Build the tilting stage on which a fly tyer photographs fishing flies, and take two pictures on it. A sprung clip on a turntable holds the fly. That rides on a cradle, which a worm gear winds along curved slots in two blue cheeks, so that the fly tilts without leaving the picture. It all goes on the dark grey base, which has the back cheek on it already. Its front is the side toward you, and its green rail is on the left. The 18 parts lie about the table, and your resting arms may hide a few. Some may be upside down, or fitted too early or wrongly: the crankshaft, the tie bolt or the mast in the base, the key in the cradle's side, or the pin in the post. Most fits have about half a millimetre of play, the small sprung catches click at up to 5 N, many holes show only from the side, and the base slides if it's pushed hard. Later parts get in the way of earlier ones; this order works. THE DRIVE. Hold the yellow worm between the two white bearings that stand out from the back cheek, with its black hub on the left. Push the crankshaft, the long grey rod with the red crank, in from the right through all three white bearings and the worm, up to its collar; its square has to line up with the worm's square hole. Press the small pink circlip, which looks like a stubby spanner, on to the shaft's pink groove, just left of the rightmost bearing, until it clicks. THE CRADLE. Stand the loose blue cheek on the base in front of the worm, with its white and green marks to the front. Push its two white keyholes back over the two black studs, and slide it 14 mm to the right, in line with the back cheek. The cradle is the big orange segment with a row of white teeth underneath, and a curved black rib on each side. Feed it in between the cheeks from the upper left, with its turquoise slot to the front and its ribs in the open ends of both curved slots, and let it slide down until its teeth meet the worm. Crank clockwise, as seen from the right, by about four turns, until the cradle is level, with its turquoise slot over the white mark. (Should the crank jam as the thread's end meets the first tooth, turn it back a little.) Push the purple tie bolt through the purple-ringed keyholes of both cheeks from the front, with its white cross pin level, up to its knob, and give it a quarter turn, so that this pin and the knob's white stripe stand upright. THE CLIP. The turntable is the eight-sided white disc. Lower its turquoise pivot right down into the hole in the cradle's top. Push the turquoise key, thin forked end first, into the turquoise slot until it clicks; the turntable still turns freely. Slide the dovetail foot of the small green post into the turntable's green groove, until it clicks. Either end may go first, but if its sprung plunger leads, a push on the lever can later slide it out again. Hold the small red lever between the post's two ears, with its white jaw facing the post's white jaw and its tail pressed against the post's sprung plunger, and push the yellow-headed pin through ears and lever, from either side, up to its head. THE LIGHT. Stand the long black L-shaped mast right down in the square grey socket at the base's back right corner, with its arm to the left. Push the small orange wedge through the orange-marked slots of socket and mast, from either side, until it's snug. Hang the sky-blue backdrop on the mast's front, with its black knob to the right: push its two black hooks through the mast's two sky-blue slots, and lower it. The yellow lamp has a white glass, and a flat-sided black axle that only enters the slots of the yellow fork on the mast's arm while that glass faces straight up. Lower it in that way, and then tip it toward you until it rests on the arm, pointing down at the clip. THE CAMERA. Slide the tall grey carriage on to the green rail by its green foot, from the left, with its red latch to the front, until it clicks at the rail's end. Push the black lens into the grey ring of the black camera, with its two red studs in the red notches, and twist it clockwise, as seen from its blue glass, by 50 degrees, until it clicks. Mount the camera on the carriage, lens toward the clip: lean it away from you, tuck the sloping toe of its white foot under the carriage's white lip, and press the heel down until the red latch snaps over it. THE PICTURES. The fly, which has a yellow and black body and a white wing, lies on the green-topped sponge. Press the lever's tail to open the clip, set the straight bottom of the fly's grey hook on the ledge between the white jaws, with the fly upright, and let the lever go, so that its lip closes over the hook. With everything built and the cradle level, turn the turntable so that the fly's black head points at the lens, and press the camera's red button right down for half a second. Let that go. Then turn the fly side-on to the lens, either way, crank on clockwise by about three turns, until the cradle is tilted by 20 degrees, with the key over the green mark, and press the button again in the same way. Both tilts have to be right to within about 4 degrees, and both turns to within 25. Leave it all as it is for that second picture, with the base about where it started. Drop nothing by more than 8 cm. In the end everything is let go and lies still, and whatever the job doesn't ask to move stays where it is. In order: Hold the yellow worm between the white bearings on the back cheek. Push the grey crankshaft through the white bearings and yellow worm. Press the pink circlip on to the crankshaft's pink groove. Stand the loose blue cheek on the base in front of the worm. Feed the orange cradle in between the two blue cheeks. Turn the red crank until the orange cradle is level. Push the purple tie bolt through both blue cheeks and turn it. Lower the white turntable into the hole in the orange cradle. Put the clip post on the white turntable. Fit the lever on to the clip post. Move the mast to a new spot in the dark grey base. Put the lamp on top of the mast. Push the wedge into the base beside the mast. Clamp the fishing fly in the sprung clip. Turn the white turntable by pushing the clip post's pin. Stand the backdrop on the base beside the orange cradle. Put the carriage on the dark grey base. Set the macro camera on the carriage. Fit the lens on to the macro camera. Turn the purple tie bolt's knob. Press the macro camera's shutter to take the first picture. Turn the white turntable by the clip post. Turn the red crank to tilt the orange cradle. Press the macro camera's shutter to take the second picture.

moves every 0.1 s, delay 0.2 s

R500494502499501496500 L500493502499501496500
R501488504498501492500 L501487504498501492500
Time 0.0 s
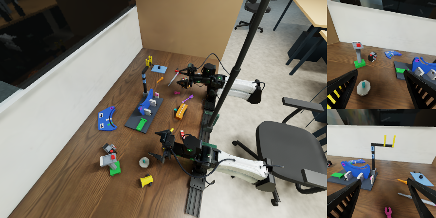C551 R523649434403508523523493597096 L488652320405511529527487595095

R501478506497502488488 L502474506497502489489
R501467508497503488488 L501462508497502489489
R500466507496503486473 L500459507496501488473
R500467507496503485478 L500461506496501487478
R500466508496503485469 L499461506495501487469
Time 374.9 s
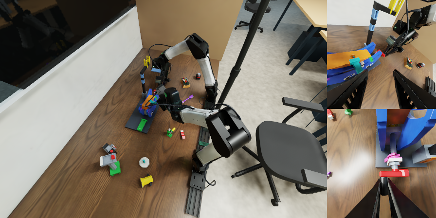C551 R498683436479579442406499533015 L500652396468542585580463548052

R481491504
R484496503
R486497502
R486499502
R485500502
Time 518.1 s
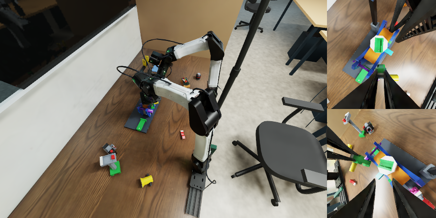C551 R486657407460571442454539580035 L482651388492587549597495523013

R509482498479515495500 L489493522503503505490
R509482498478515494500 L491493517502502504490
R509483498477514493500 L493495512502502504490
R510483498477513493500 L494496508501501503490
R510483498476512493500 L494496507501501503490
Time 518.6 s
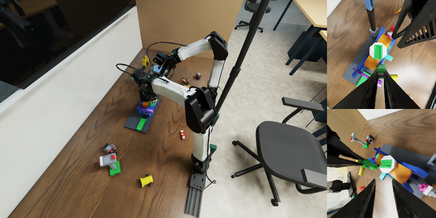C551 R488656408452559435473560575035 L481651392493586551598496520013

R511483498477511493500 L494496507501501503490
R511483498478509492500 L494496507501501503490
R510484498482507493500 L495497505501501503490
R508485498485505495500 L496499503
R506486497491503498500
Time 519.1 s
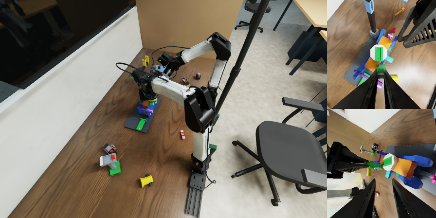C551 R490654410447546429490580559035 L479650393491585551598499520013

R505487497495501500500 L502499501
R503487497498501502500 L502499501
R503488498499500503500 L502499501
R503488498500500503500 L502499501
R502489498500500503500 L502499501
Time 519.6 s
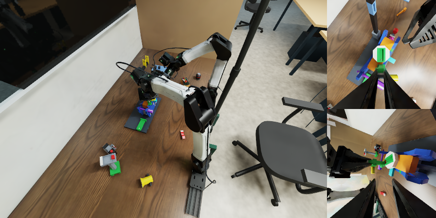C551 R491653409447543427496585553035 L479650393490585551598499520013

R502491499 L502499501
R501495499
hold
hold
hold
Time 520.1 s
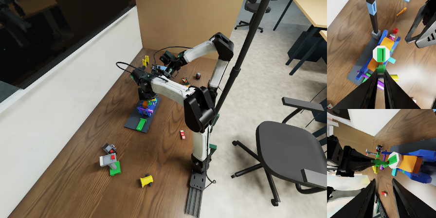C551 R492650409446541427494585553035 L479650393490585551598499520013

hold
L501500501
L500500501
L500500502
hold
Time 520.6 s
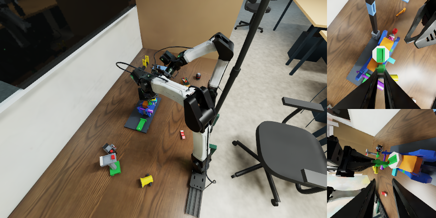C551 R492650409446541427494585553035 L479650394491585552598499519013

L499500502500499501490
L498500502
L498501502
L499501502
L499501502
L499501503
L499501503
L499501503
L498501503
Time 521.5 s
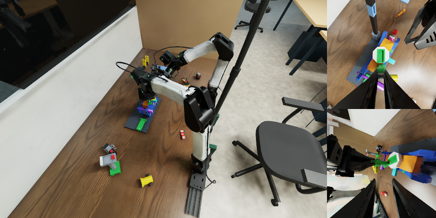C551 R492650409446541427494585553035 L479650394491585552598499519013

L498500503
L499501503
L499501503
L499501503
L498501503
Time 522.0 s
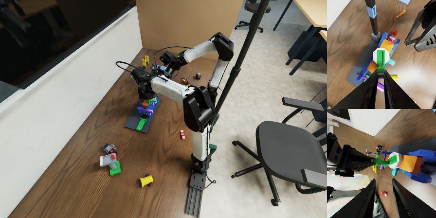C551 R492650409446541427494585553035 L479650395491584553598499519013

L499501503
L499501503
L499501503
L499501502
L499501501
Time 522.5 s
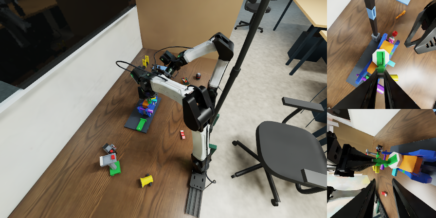C551 R492650409446541427494585553035 L479650396491584553598499519013

hold
hold
hold
hold
hold
hold
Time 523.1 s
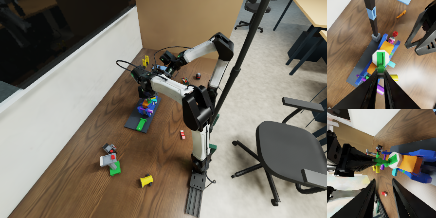C551 R492650409446541427493585553035 L478650397490585552598499520013

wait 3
L500500501
L501499502
L501499502500499500490
L501500502499498500490
L500500502
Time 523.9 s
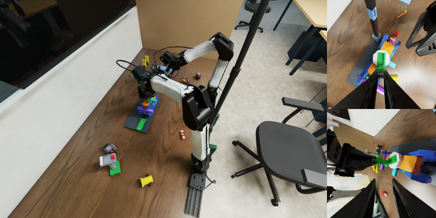C551 R492650409446541427493585553035 L478650397489585552598500520013

L500500502
L500500502499498499490
L500500503
L500500504
L500500504
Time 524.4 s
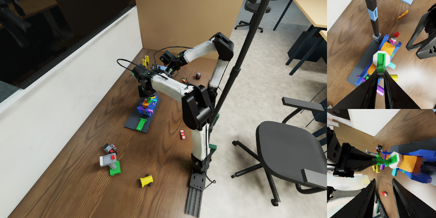C551 R492650409446541427493585553035 L478650398488586550597500523013

L501500504
L501500505
L500500505
L500500505
L500500504
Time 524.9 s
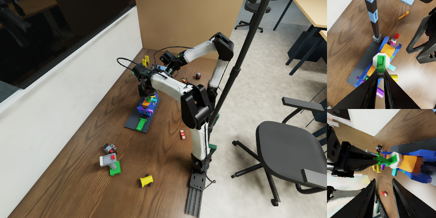C551 R492650409446541427493585553035 L478650400488586550597500523013

L500500504
L500500503
hold
hold
hold
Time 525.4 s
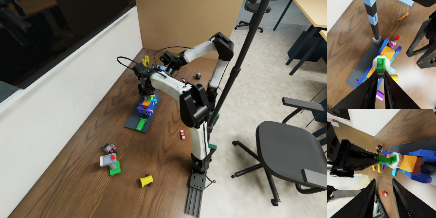C551 R492650409446541427493585553035 L478650402488585550597500523013

hold
L500499501
L500499502
L500499503499500499490
L499499503
L499500504498500499490
L499500504
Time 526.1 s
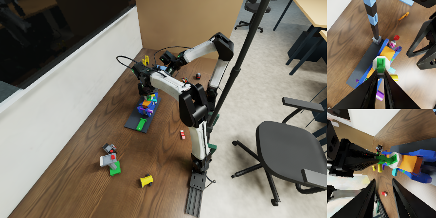C551 R492650409446541427493585553035 L477650402489586549597499523013

L499500504498501500490
L500500503
L500500503498501500490
L500499503
L500500503499500500490
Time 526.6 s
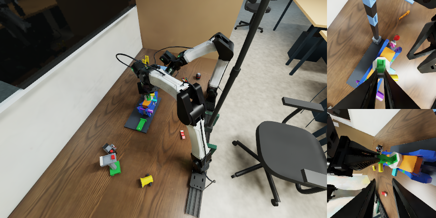C551 R492650409446541427493585553035 L477650403490588546597499523013

L500500504499500499490
L499500504
L499500504
L499500503
L499500503502500501490
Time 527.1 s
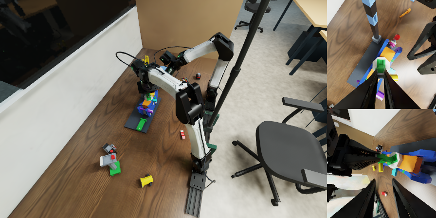C551 R492650409446541427493585553035 L477650404490589544597499523013

L499500503503500501490
L499500502504500501490
L499500502505500501490
L500500501505500501490
L500500500505500500490
L501500496503500500490
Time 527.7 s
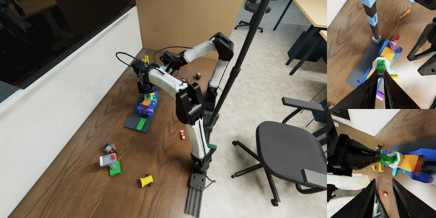C551 R492650409446541427493585553035 L476650405489587548597499523013

L502500493
L503500493
L504500495499500499490
L504500497
L503500498498501499490
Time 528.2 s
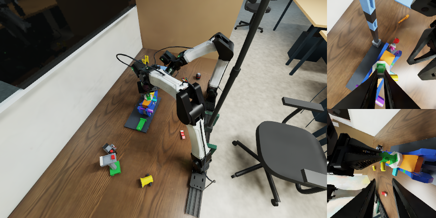C551 R492650409446541427493585553035 L476650406489586550597499523013

L502500498
L501499499497500499490
L501499500497500499490
L499499502497500500490
L498500504
L499500504
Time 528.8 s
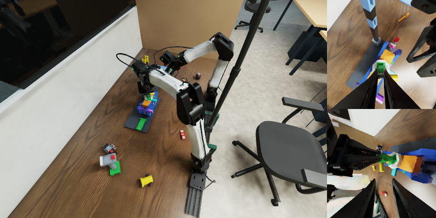C551 R492650409446541427493585553035 L477650405489587548597499523013

L499500503
L499500503
L499500503
L499500503
L499500503
hold
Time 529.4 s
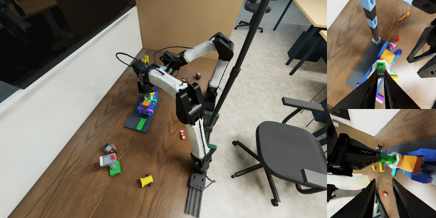C551 R492650409446541427493585553035 L477650405490588547597499523013

hold
L500500502499500500490
L500500502498500499490
L499500502
L499500502
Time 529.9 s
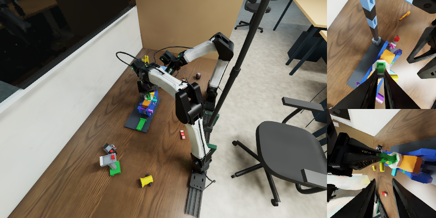C551 R492650409446541427493585553034 L476650406490588545597499523013

hold
L499500501501500500490
L499500501502500500490
L499500500503500500490
L500500500503500500490
L500500499504500500490
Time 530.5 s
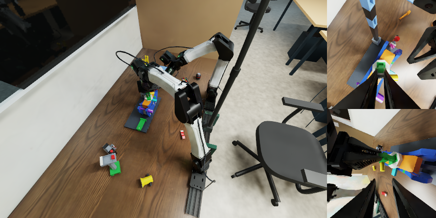C551 R492650409446541427493585553034 L476650406490589545597499523013

L501500496503500500490
L502500496503500500490
L502500497503500499490
L502500497503500499490
L503500499
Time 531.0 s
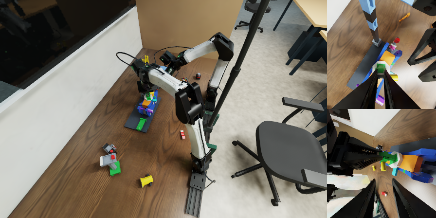C551 R492650409446541427493585553034 L476650406488587548597500523013

L503500500
L503500501500501498490
L503500501
L502499502499501499490
L502499502
L501499503498500499490
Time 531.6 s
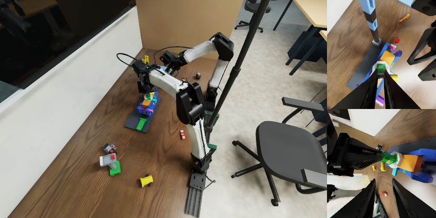C551 R492650409446541427493585553034 L476650406489586549597500523013

L499500503
L499500503498500499490
L499500503
L499500503497500500490
L499500504
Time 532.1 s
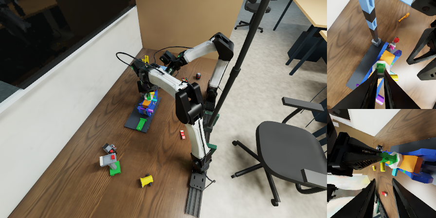C551 R492650409446541427493585553034 L476650406490588547597499523013

L499500503
L499500502500500501490
L499500502
L499500501501500501490
hold
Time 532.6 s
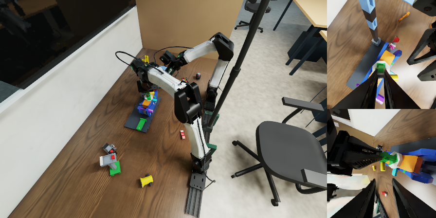C551 R492650409446541427493585553034 L476650406491588546597498523013

hold
hold
hold
hold
hold
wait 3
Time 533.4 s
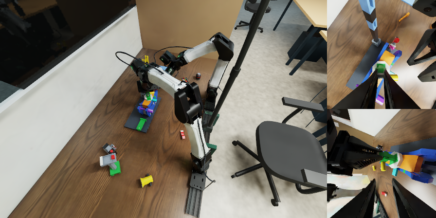C551 R492650409446541427493585553034 L476650407490588547597499523013

R501500500 L501499500
L501499500500500500514
L501499500500500500513
L500499500500500500510
hold
hold
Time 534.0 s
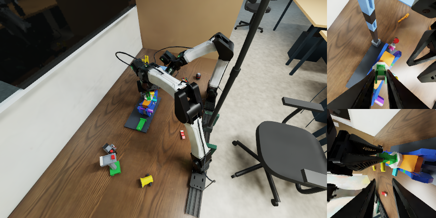C551 R492650409446541427493585553034 L476650407491587548597498522024

hold
L500493495
L501487492
L501475487
L501462483
L502458481500501502500
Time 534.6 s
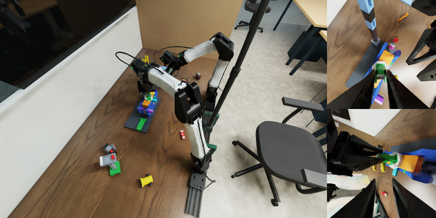C551 R492650409446541427493585553034 L478649405493589545597496522024

L500456479499501503500
L507471475497501502500
L514486473495501501500
L511495478495501501500
R499502498 L514507476493501500507
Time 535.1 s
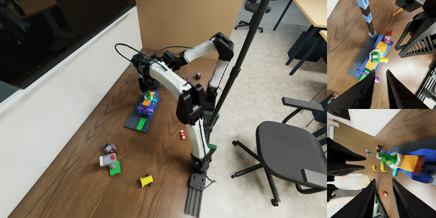C551 R492650409446541427493585553034 L483639397496591540598495521024

R497503496499499500500 L518516475492501500507
R495503495498498500500 L522521471490501500500
R496504496 L514510481494501502500
R495506494497498498500 L515510483494501502500
R494507493496498498500 L518514480494501502500
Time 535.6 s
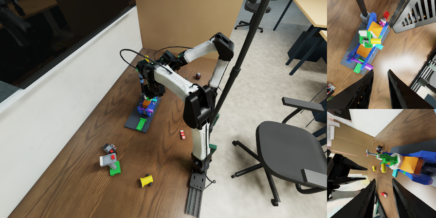C551 R491649409445541427492584553034 L491645387501595530598493521030

R493509491495497498500 L523520475492501501500
R496510491495497497500 L515512483494500502500
R497511490494497496500 L515512482494500502508
R496511490494497496500 L518515480493500502508
R496511489494496495500 L524519474491500501500
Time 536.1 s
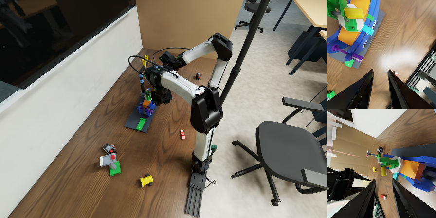C551 R489649409444538426489585552034 L500652380502597522598493519034

R498511490494496495500 L514512483494499502500
R499508492496497496500 L514512482494499502505
R499505493497497497500 L517514479493500503505
R499505493497497498500 L524517473491500502500
R499505493497497498500 L515511482494500503500
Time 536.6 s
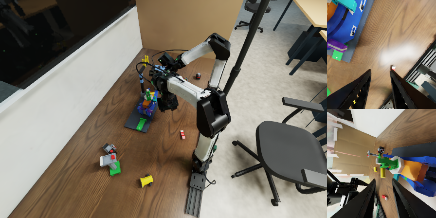C551 R488651408445537425491586549034 L510659371505599512598493518042

R499505494497497498500 L514511482494499503500
R499504495498498498500 L517514478492500503500
R499501497 L523518473490500503500
R499499499 L514512481493500503500
R499499500 L513513481493499504500
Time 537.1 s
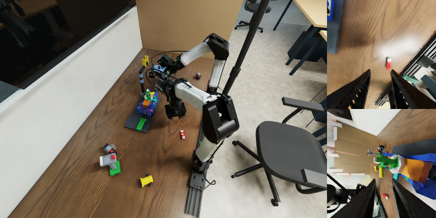C551 R488652406448536423492588547034 L520665362505600501599494515042

R498499501 L515516478492500504500
R498499501 L519520474490501504500
R498498501 L511514482493500504500
R498498501 L506515486494499504500
R498498501 L503516489495499504500
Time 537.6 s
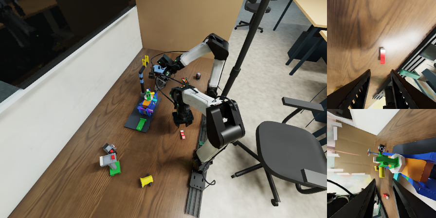C551 R488653406448536422492588547034 L529672354505599490599496513042

R499498501 L503518488494500504500
L502516490494500504500
L500513492495500504500
L499512494496500503500
L497512494496499503500
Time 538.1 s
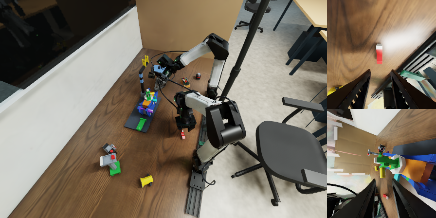C551 R488652406448536422491588547034 L531677351503599486599499512042

L497513495496499502500
L497513494496500502500
L497514494496500502500
L497513494496500502500
L497510495496500502500
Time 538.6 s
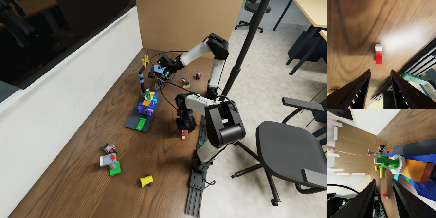C551 R488652406448536422491588547034 L531681350502599486599500513042

L497507495496500502500
L497506496496500502500
L497505496496500502500
L497505496496500502500
L497505496497500502500
L498504497
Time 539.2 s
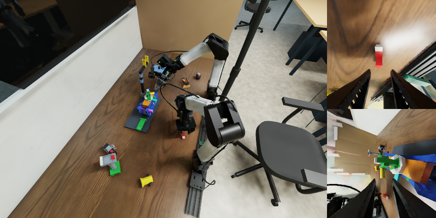C551 R488652406448536422491588547034 L531682349502599485599500513042

L498503498
hold
hold
hold
hold
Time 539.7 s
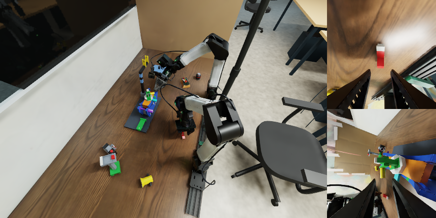C551 R488652406448536422491588547034 L531683349500599483599502512042

hold
R499501496502501501494 L500506499
R497502492504501502494 L499513498500500499500
R496504488505502502500 L499516496
R496506485505502501500 L500515496
R498508487504503499500 L500512497
R499510489502503498500 L500510497
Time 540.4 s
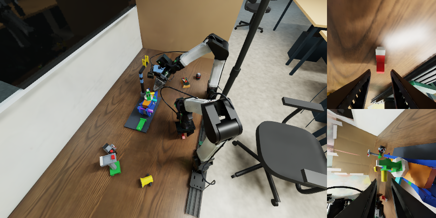C551 R485652403447537424487585550029 L531688348500599483599502512042

R499510491501502497500 L500506497
R500510492501502497500 L500502498
R501510494500501497500 L499500500501500499481
R502510496 L499500500501500499481
R503510497 L499500500501500499490
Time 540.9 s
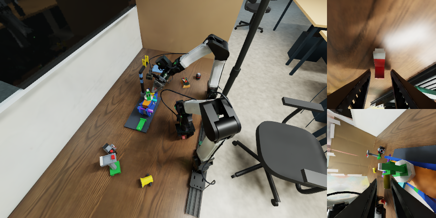C551 R484652400445538425488585552029 L531691348500599483599502512033

R503511497
R503511497
R503511497
R503510497501501497491 L500499500500500499483
R502508498500501498491 L500499501500500500483
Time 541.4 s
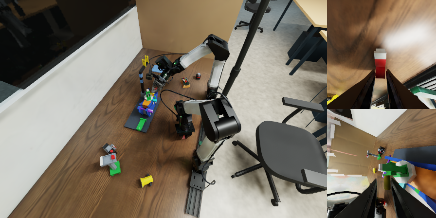C551 R484653400445538425488585552029 L531691347500599483599502512023

R501505500 L501499501500500500492
R500503500 L501499501500500500492
L501499501500500500492
hold
R500500500500500500485 L500489501
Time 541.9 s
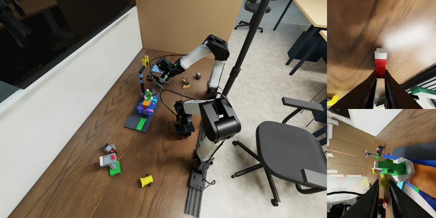C551 R484655399445539426490585552021 L530691347500599483599502512016

R500500500500499500485 L500480501
R500500500500499500494 L499473504
R500499500500499500494 L497471510505500501490
R500499500500499500494 L497475510505500501490
L498479508504500501490
